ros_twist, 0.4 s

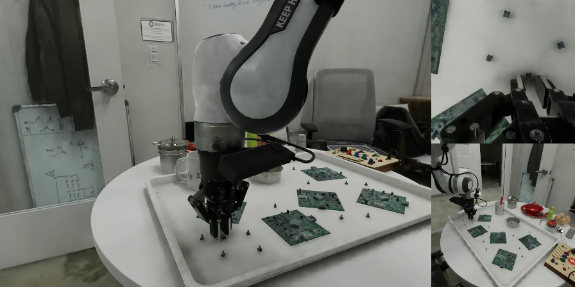R 499 281 23, -1 -1 -100, -16 99 -1, 17. Camera 129 497 305, 84 -47 -25, -49 -87 -2

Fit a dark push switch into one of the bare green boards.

twist: {linear: {x: 0.001, y: 0.000, z: 0.000}, angular: {x: 0.00, y: 0.00, z: 0.00}}
gripper: {position: 0.000}
